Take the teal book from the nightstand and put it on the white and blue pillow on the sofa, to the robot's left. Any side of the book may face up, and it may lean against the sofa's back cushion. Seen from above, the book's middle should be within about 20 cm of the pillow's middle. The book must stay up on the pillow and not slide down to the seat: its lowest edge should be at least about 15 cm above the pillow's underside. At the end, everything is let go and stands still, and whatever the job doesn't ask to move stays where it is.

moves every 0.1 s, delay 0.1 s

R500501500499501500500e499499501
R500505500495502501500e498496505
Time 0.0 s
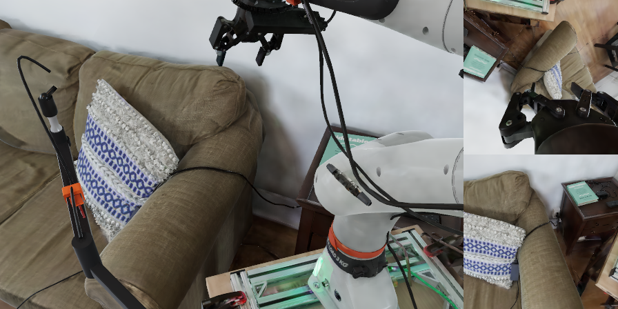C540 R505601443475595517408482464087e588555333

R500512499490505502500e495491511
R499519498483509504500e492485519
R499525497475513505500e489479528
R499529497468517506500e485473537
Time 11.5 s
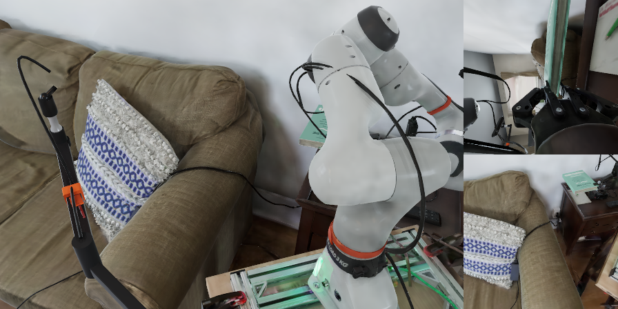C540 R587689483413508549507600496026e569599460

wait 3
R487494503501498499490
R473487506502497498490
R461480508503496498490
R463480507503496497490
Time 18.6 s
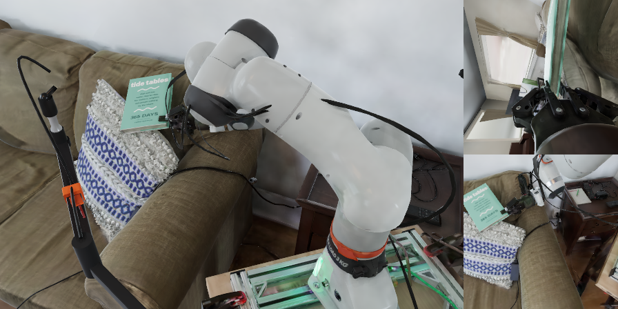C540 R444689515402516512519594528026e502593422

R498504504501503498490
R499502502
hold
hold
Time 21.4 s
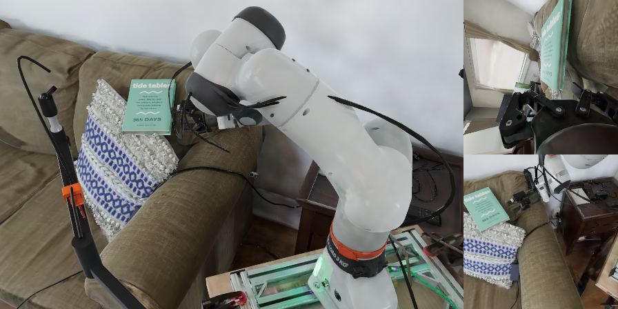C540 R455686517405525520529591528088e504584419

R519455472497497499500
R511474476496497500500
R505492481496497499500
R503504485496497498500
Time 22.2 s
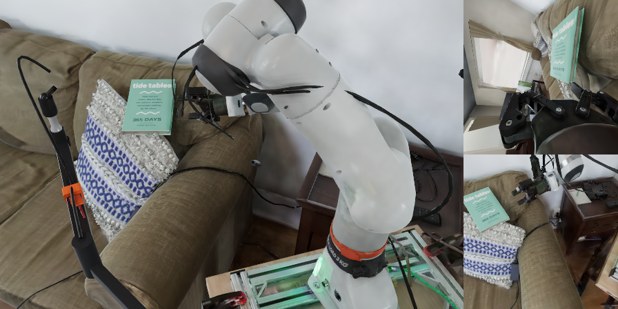C540 R461672510405525518529591528088e509571413

R501502499
R501503500
R501503501
R500503501
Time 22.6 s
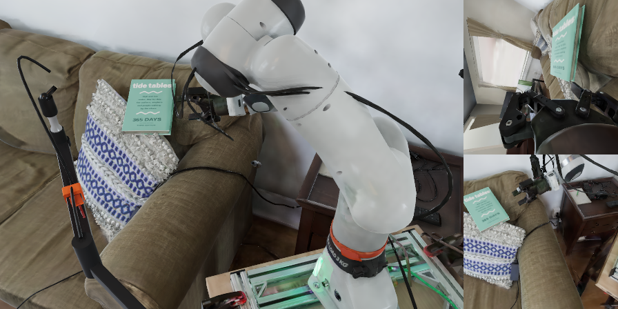C540 R461673509405525517529592527088e509572412

R499502501
R498500502
R498499502
R498498503
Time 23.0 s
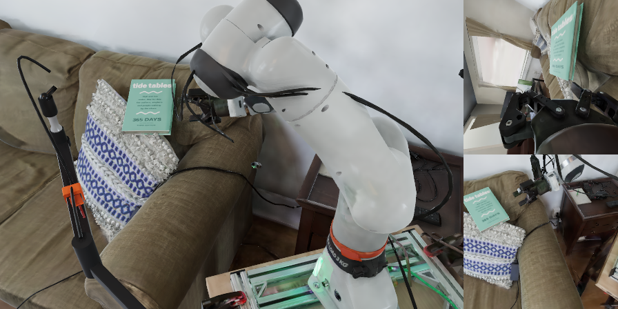C540 R462673509405526516529592527088e508572412

R498499503
R499499502
R499500502
hold
hold
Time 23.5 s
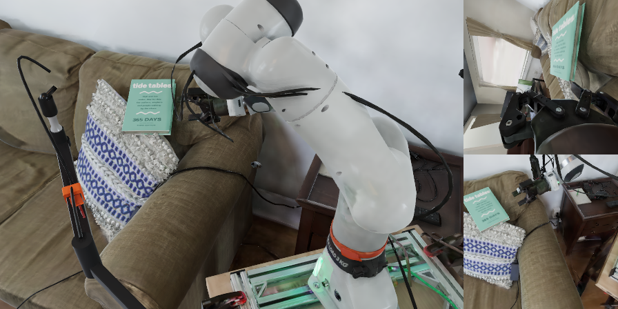C540 R461673509405525516529592527088e508572412

hold
hold
hold
hold
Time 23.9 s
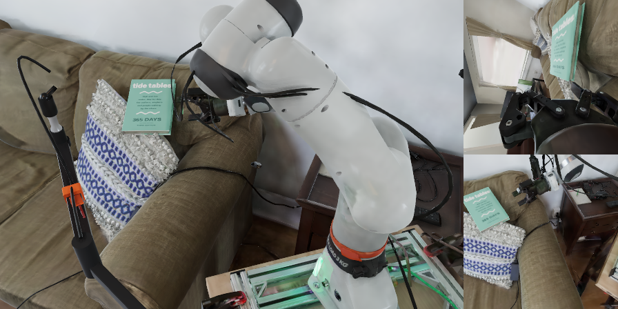C540 R461673509405526516529592527088e508573412

hold
hold
hold
hold
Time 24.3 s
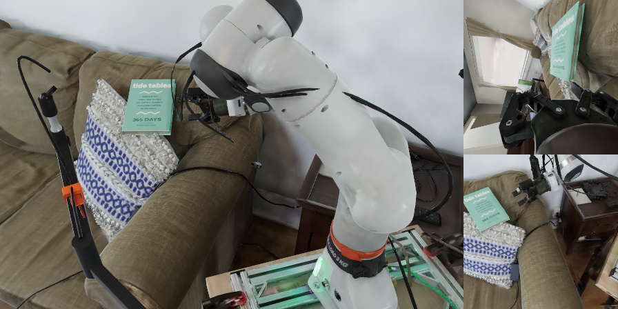C540 R461673509405525516529592527088e508573412

hold
hold
hold
hold
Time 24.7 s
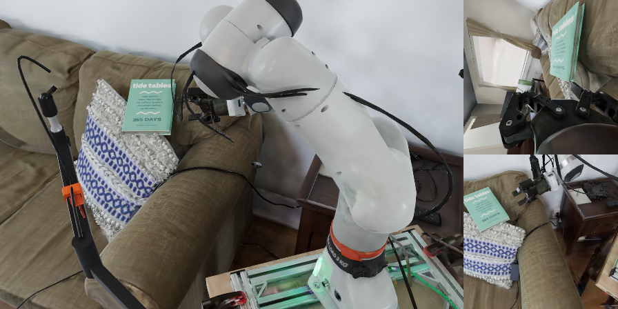C540 R461673510405525516529592527088e508573412

done
